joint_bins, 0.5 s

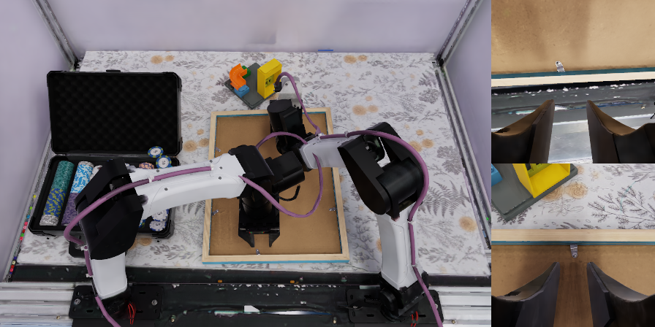R joints 33 119 65 25 31 12, 479 -80 55, 92 0 -40, 2 -100 5, 30. L joints -62 106 82 -63 3 -62, 123 -15 83, -1 -8 -100, -1 -100 8, 33. Camera -186 -5 929, 51 3 -86, 2 -100 -2

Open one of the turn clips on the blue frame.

128 128 128 128 128 128 87 128 131 119 139 128 129 96
